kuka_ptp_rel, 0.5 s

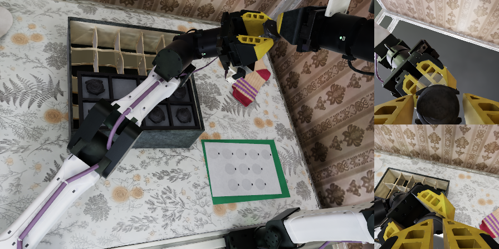R joints 18 84 113 -65 -1 1, 352 -187 421, 76 26 -60, 30 -95 -2, 6. L joints -43 169 158 86 42 117, 351 -177 383, -30 -63 72, 91 -41 3, 40. Camera 2 197 723, 39 -41 -82, -18 -91 38

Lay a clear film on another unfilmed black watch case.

R: PTP_REL {A1 0.07, A2 -0.16, A3 -0.39, A4 0.31, A5 0.09, A6 0.01}
R: GRIP(0.0)
L: PTP_REL {A1 0.00, A2 -0.77, A3 -1.56, A4 0.80, A5 0.00, A6 0.01}
L: GRIP(26.4)
